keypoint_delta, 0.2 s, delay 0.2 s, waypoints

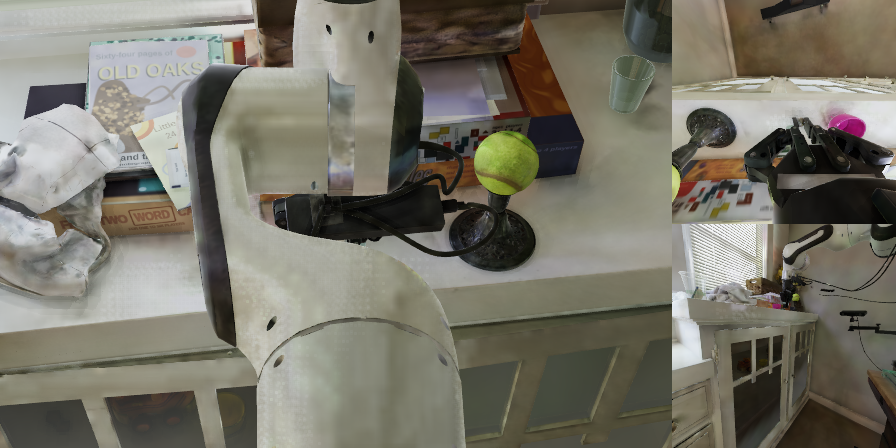R 4 741 629, -1 100 6, -99 -1 -14, 18. Camera 770, 0 74 67, 100 0 0

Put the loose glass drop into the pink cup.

R464455500484501499519501504
